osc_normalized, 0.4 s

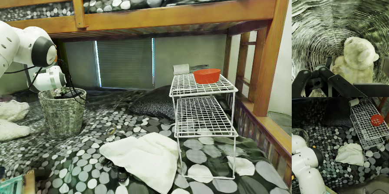R 295 628 107, 4 -9 -100, -64 -77 4, 82. Camera 220 -480 544, 50 81 -30, 84 -54 -4

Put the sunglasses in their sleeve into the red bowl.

[0.002, -0.001, -0.001, 0.000, 0.000, 0.000, -0.87]
